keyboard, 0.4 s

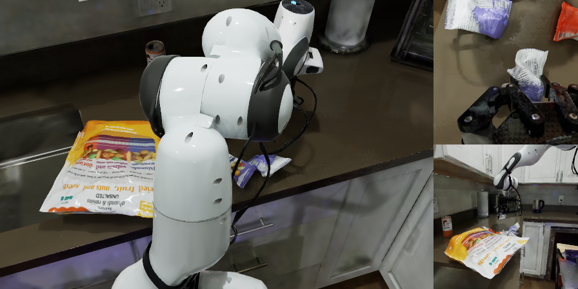R 148 951 921, -6 100 6, -76 -8 64, 41. Camera 1047, 0 76 65, 100 0 0

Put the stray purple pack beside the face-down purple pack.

> d14 s23 q17 l1 x40
